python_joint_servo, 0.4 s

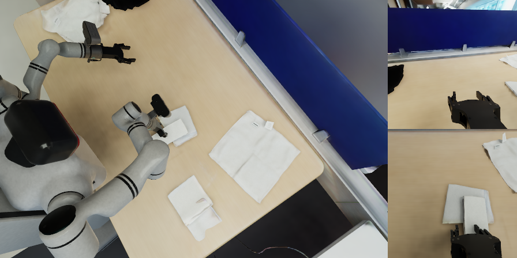R joints 74 116 -150 -67 -130 -72 272, 329 -8 35, 25 -3 -97, -11 -99 0, 50. L joints 2 -120 60 95 126 63 -129, 420 333 141, 78 -20 -59, -26 -96 -2, 64. Camera 235 -344 1069, 19 23 -96, 77 -63 0
right.servo_j([1.294, 2.028, -2.622, -1.163, -2.265, -1.252, 4.751])
right.gripper.move(0.050)
left.servo_j([0.044, -2.091, 1.044, 1.651, 2.198, 1.093, -2.252])
left.gripper.move(0.064)

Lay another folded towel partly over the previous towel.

right.servo_j([1.294, 2.028, -2.622, -1.163, -2.265, -1.253, 4.751])
right.gripper.move(0.000)
